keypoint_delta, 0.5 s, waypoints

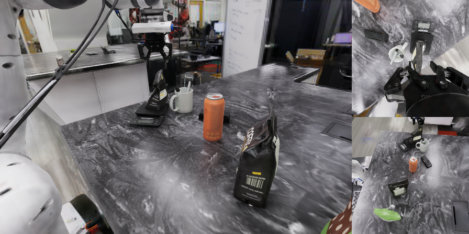R -85 174 824, 0 100 5, -100 0 7, 64. Camera 377, -2 45 89, 100 3 0

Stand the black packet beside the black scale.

R500554497494500501503500500
